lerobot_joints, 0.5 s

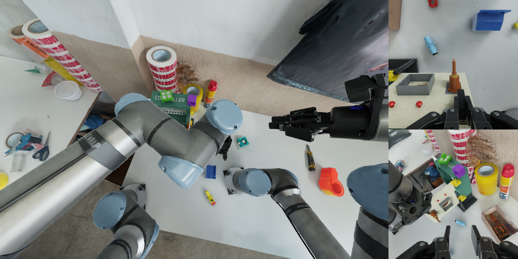R joints -98 -36 -116 -94 129 -32, 183 -293 454, 41 58 -70, 61 -75 -26, 34. L joints -138 -79 -109 -88 98 54, 185 -39 253, 4 17 -98, -98 22 0, 14. Camera 69 6 762, 37 -13 -92, -15 -99 7
{"right_j1.pos": -98.0, "right_j2.pos": -36.0, "right_j3.pos": -115.7, "right_j4.pos": -93.5, "right_j5.pos": 129.2, "right_j6.pos": -32.3, "right_grip.pos": 38, "left_j1.pos": -137.9, "left_j2.pos": -78.6, "left_j3.pos": -109.3, "left_j4.pos": -87.8, "left_j5.pos": 98.3, "left_j6.pos": 54.2, "left_grip.pos": 15}

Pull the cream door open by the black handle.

{"right_j1.pos": -98.0, "right_j2.pos": -36.0, "right_j3.pos": -115.7, "right_j4.pos": -93.5, "right_j5.pos": 129.2, "right_j6.pos": -32.3, "right_grip.pos": 39, "left_j1.pos": -138.8, "left_j2.pos": -79.8, "left_j3.pos": -108.1, "left_j4.pos": -88.2, "left_j5.pos": 98.1, "left_j6.pos": 51.4, "left_grip.pos": 0}
